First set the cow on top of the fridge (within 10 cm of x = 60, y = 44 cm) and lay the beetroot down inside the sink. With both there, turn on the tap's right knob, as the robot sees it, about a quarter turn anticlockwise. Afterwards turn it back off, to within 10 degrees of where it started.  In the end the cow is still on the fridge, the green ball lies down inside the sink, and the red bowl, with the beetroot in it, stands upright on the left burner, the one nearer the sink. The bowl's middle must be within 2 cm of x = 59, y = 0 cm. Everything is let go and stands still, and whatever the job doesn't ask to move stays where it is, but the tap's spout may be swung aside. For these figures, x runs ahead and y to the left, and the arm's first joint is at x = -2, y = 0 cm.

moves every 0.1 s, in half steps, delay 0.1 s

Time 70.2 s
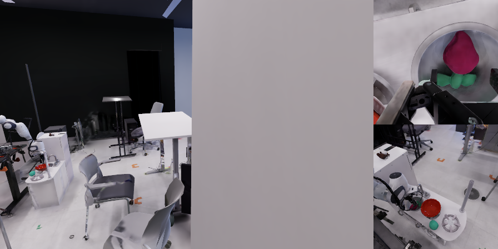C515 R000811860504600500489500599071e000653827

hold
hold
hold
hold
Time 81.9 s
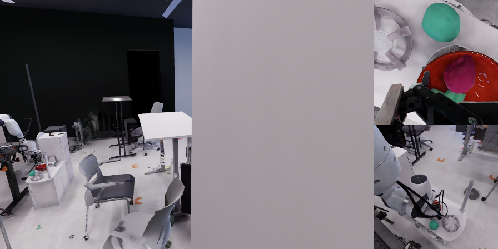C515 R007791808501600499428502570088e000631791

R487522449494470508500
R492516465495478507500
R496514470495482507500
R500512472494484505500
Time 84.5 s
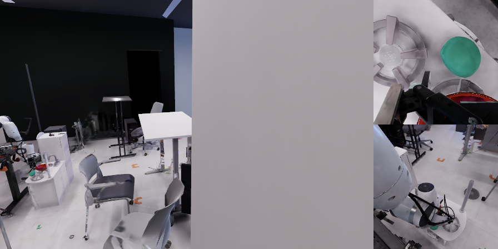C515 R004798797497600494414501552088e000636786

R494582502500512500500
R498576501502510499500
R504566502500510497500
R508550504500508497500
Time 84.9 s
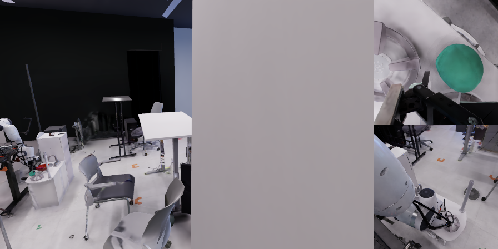C515 R002809796495600493415499553088e000645786

R511538504502508496500
R511524507502508496500
R508514506500508497500
R507506505500508497460
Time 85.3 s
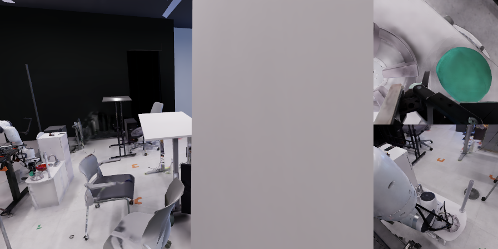C515 R002813796495600493415500553088e000650786

R505502506502508499460
R504502505502508499460
R501502504502508499460
R499502506502506499460
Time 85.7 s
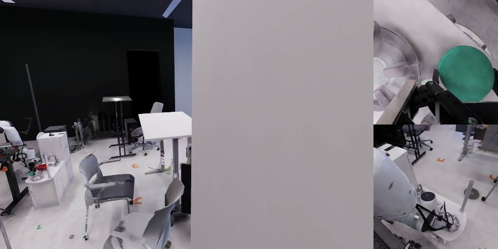C515 R003813796496600494416500555057e000650786

R499502506502504499460
R498502504502502499460
R500502503502502499460
hold
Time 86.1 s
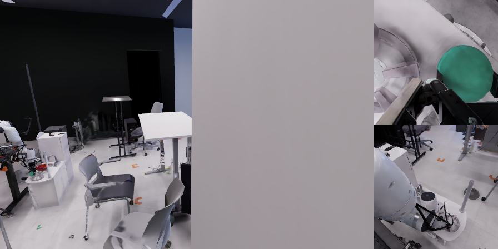C515 R003814796496600494417500556057e000651787

hold
hold
hold
hold
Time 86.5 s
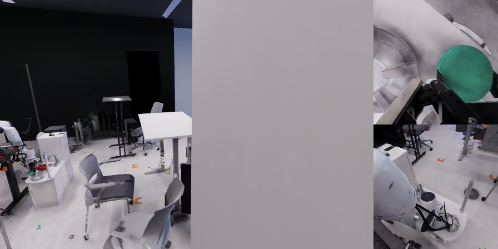C515 R003814797496600494417500556057e000651787

hold
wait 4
R496470498
R490440498
R487396490500502500490
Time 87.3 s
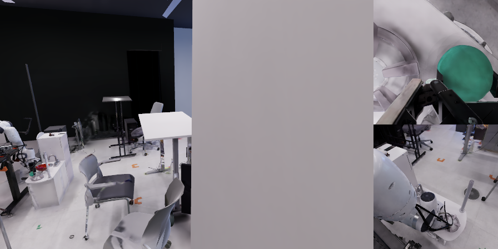C515 R004813797497600495417501556057e000648787

R480358482498506501490
R484328474498514501490
R480356475500512503490
R479352471500518503490
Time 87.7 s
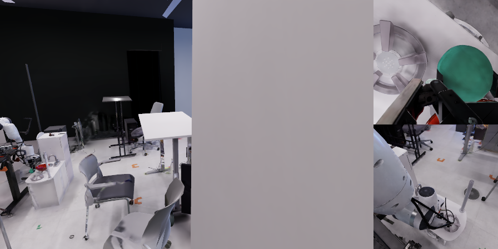C515 R006797796500600495420502560057e000636786

R473366512503522503490
R471368553503526503490
R467396586503524503490
R463422600501520504490
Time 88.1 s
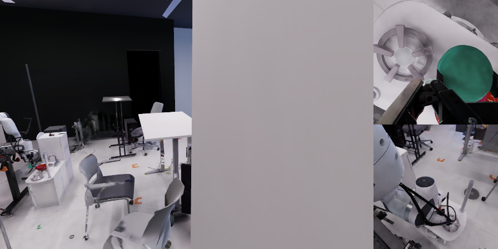C515 R007783798501600497427502568057e000623786

R462448601498518504490
R466466569498514504490
R471476563498514504490
R477480563497516503490
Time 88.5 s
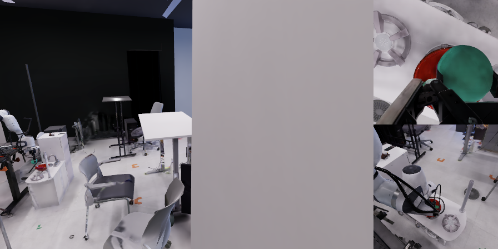C515 R003778815501600499434501575057e000617795

R479480572498516501490
R484480560498512501490
R488486564497512500490
R492492569497514500490
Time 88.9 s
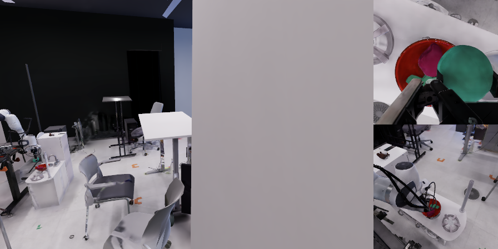C515 R000778826501600500439500579057e000617802

R494498578499516498490
R497500559497512500490
R498514561497514500490
R500526562496516498490
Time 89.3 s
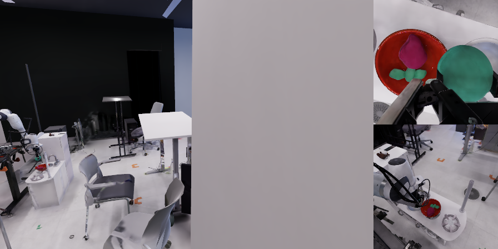C515 R000777837502600501445500584057e000618808

R500536572497516497490
R500532557496512498490
R503544554499512498490
R506556552499514498490
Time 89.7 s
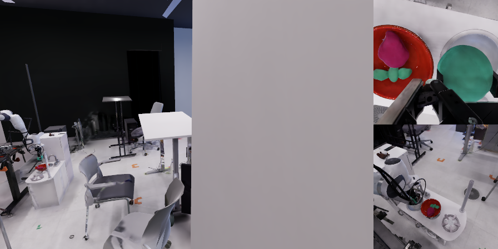C515 R000782847502600501452500587057e000623815

R510568554500516497490
R510556541497512497490
R511566535497512497490
R513576528499514496490
